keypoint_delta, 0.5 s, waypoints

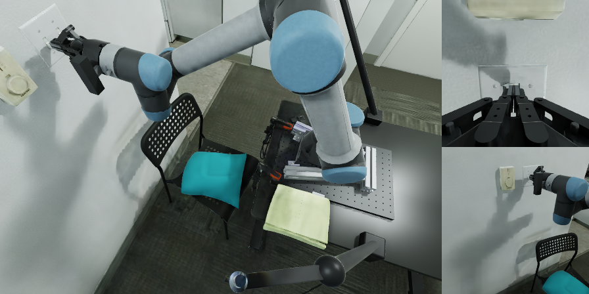R -407 363 530, -93 0 37, 0 -100 0, 1. Camera 849, 0 85 53, 100 0 0

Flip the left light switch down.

R594499462500559499500442499
